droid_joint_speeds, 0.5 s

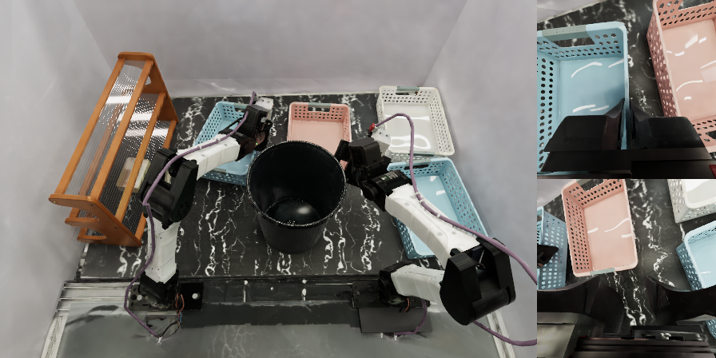R joints 21 68 46 -20 18 37, 317 -211 140, 76 -3 -65, -26 -93 -26, 90. L joints -32 119 86 -9 -10 -10, 478 42 81, 73 -22 -65, -28 -96 1, 6. Camera -180 4 940, 51 2 -86, -1 -100 -2

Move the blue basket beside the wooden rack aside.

[0.00, 0.00, 0.00, 0.00, 0.00, 0.00, 0.00, -0.02, 0.06, -0.06, 0.12, -0.02, 0.00, 1.00]
